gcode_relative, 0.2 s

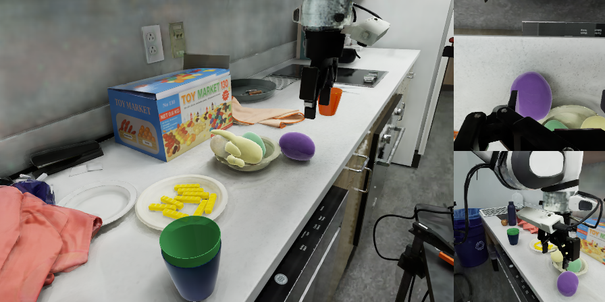R 446 -166 138, 0 -1 -100, 18 98 -1, 88. Camera 377 459 361, 37 -81 -45, -92 -39 -4

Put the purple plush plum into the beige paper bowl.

G91 G1 X7.8 Y-8.2 Z-6.6 A-0.1 B0.2 C0.1 S87.9
